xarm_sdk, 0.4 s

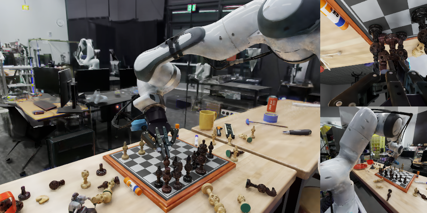R 469 60 109, -67 28 -69, -41 -91 2, 8. Camera 58 465 412, 72 -65 -24, -67 -74 3
arm.set_servo_cartesian([469.2, 59.6, 108.6, 178.3, 46.6, -25.3])
arm.set_gripper_position(85)

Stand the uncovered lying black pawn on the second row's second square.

arm.set_servo_cartesian([473.0, 49.1, 93.2, 180.1, 46.3, -22.6])
arm.set_gripper_position(3)
